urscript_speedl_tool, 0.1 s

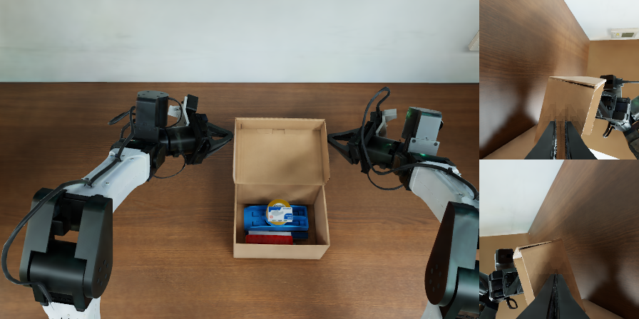R 213 731 461, -75 40 53, 36 92 -18, 1. L -16 727 463, 86 38 34, 37 -92 9, 7. Camera 868, 1 87 49, 100 -2 0

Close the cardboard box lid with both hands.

speedl(in_tool([-0.019, -0.087, -0.061, 0.00, -0.01, -1.07]), a=5) # right
rq_move(251) # right
speedl(in_tool([-0.022, 0.090, -0.052, -0.01, 0.00, 1.06]), a=5) # left
rq_move(239) # left
